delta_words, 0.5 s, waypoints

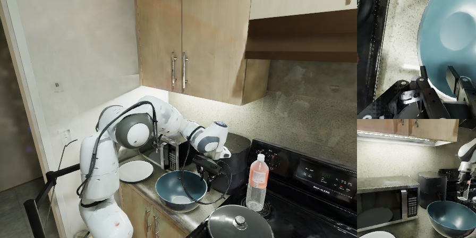R 142 660 886, -14 98 11, -84 -18 52, 32. Camera 858, 0 33 94, 100 0 0

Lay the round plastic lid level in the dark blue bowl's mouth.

R left 65 up 72 away 43 tipnear 4 ccw 4 tipright 23 close 1
